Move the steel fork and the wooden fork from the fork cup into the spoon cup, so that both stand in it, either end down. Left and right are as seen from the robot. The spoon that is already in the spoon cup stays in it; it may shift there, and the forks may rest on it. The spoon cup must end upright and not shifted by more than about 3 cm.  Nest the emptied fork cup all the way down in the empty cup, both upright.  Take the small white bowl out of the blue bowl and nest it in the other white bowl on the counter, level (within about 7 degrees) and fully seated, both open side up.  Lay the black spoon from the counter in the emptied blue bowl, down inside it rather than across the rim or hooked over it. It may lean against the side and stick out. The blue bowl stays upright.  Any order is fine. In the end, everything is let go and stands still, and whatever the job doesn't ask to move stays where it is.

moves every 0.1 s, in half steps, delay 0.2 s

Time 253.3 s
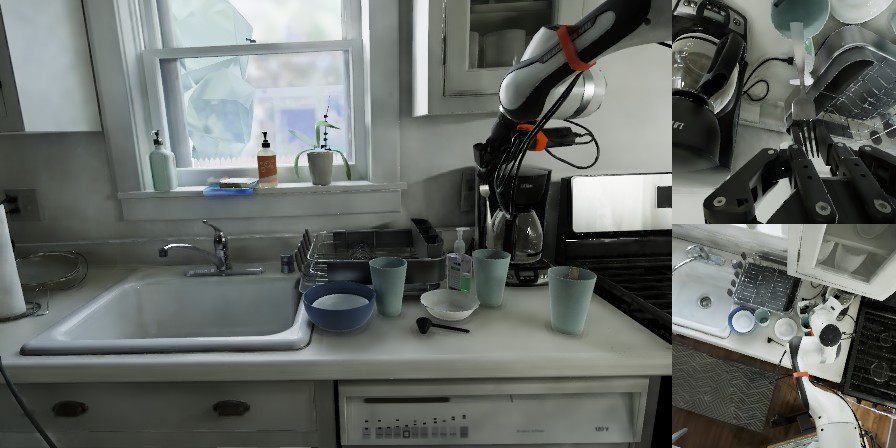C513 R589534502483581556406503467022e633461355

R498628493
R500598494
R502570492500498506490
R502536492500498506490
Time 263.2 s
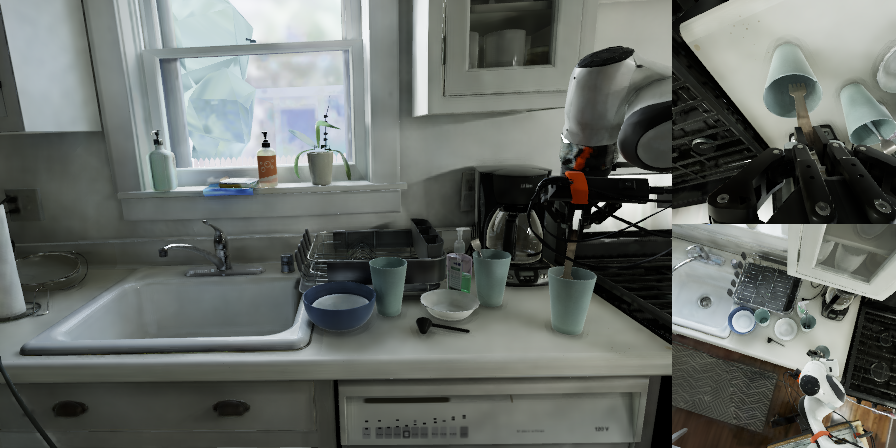C513 R617553451518589542408500539014e662452330

R464438567477454502490
R432472588482446499490
R403500617489436495490
R388512642494430492490
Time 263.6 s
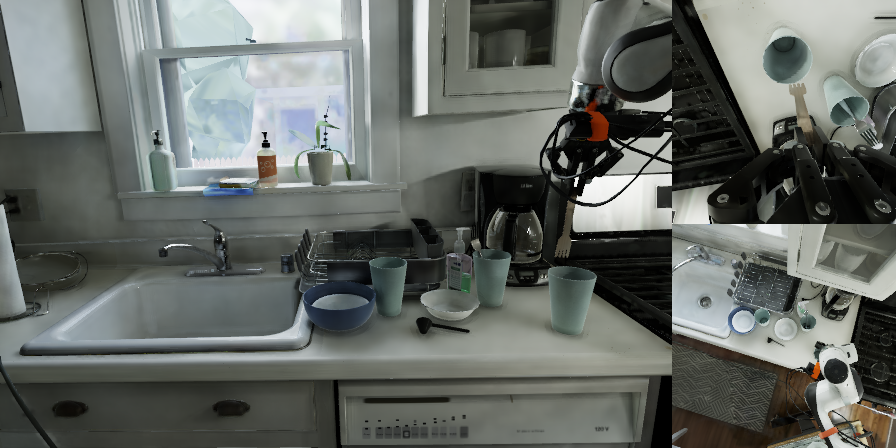C513 R618536459506594535402498521014e664453331

R391516649500434492490
R399516647503438490490
R421516626503450490490
R442516603502458492490
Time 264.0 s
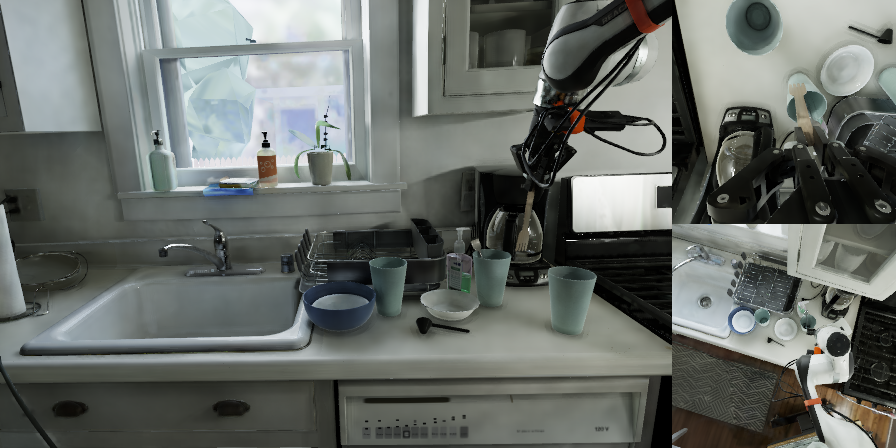C513 R601536477493595531401498485014e642455343

R466512566497474495490
R482506537496484499490
R492500516494490500490
R494498507495494503490
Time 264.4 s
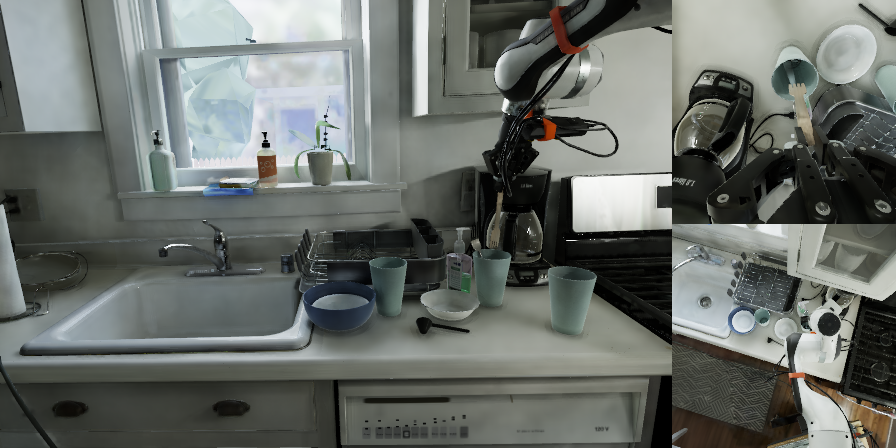C513 R594538488493594533404503471014e628461351

R496500501495494505490
R498502501495496505490
R499504502495496505490
hold
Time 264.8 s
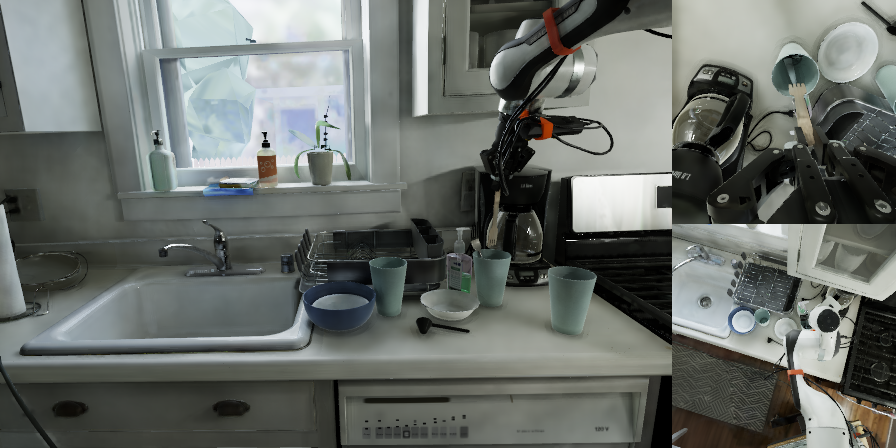C513 R593538489492594532405503468014e627462353

hold
hold
hold
hold
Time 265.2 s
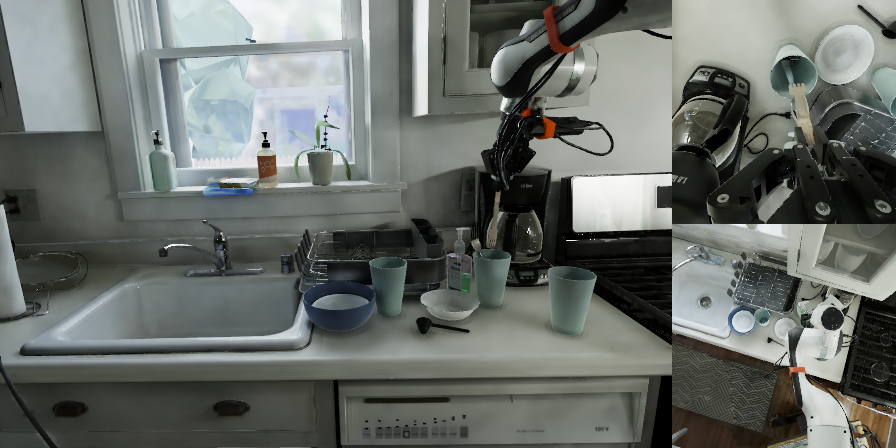C513 R593538490490595530406501467014e627463354

hold
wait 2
R503532497497502497490
R503564495492502492490
R503604497492502492490
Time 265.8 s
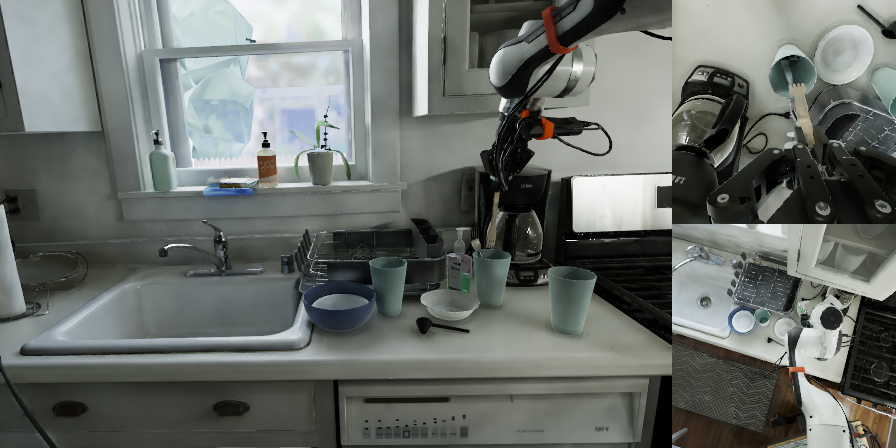C513 R593539490490595530406501467014e626463355

R502632499495502495490
R502632501
R503620503
R504588501
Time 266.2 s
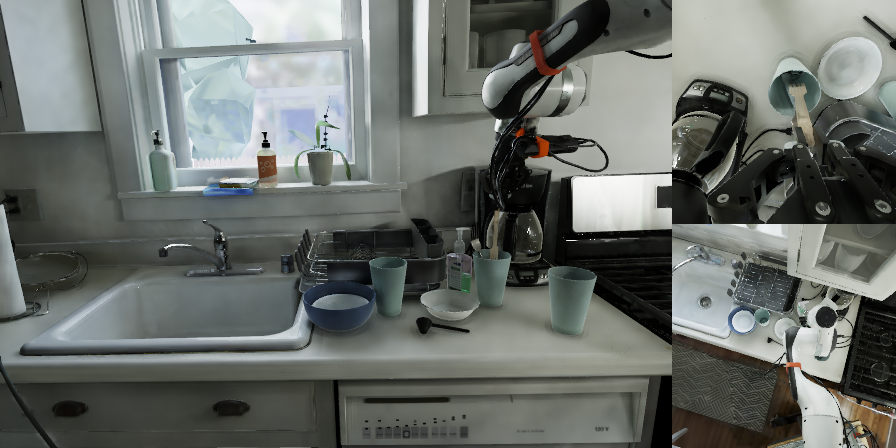C513 R593552489494597525406503467014e623466357

R504564501
R502534499
R502516499
R501506496
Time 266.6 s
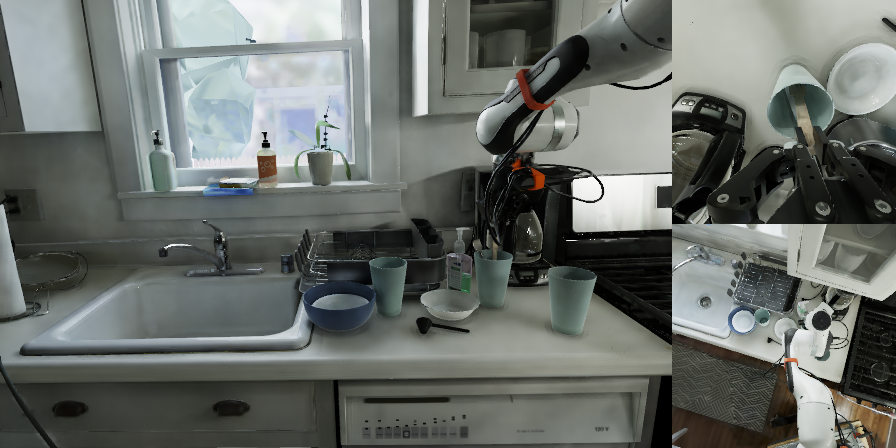C513 R593566490495597525405503468014e619470361

hold
hold
hold
R500502494
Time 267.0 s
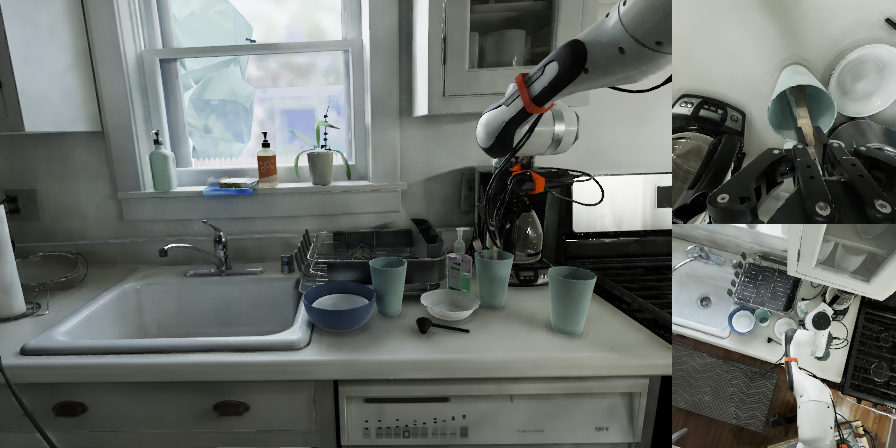C513 R594567490495597525405503468014e619470361

R500500492
R500496492
R500494494
R500492494
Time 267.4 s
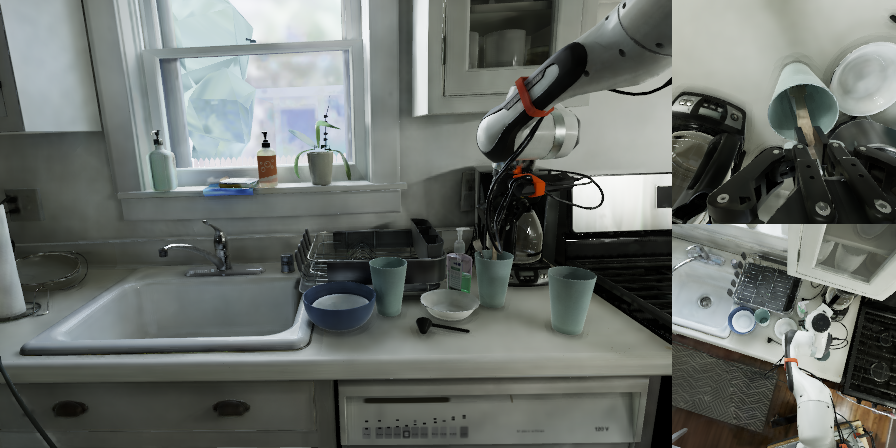C513 R594568490495596527405504468014e619470361

R499496496
hold
hold
hold
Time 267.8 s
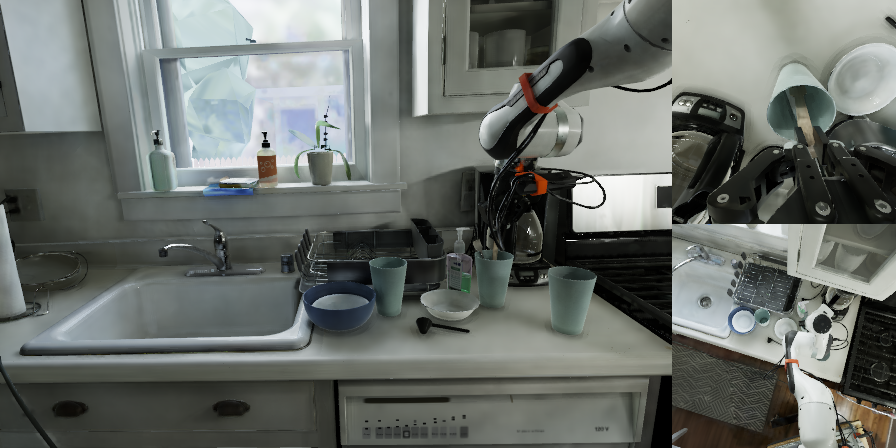C513 R594567489493596527405503467014e620469360

hold
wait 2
R501500502501500498517
R501500502501500498517
R501500502501500498517
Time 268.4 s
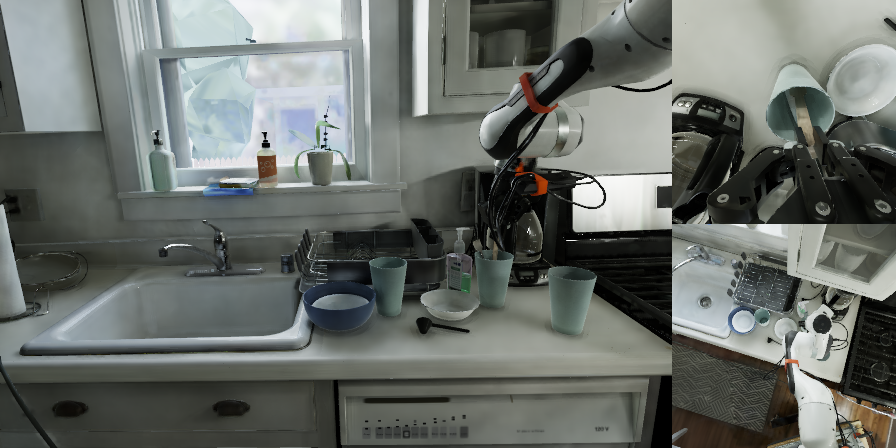C513 R593567489493596527406503467014e620469360

R501500502501500498509
R506474491
R509450480
R521444452502494499500
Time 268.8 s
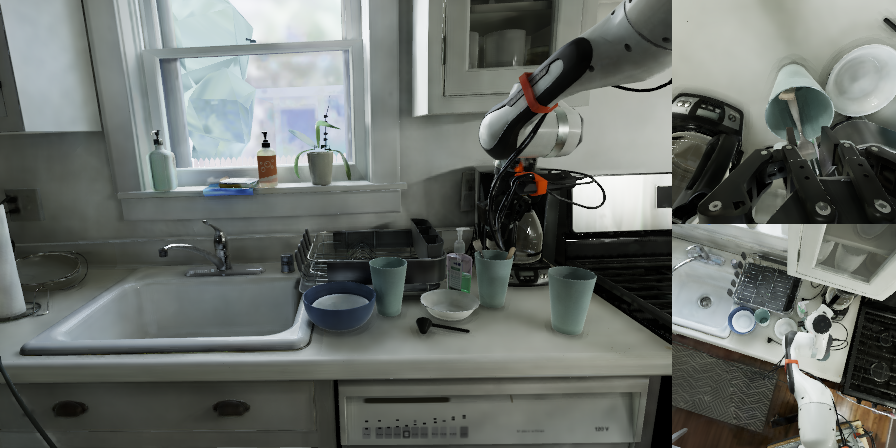C513 R593567489493596527406503467031e620468360

R533446422502492499500
R550480381505486497500
R559510352509482498500
R563536328510478501500
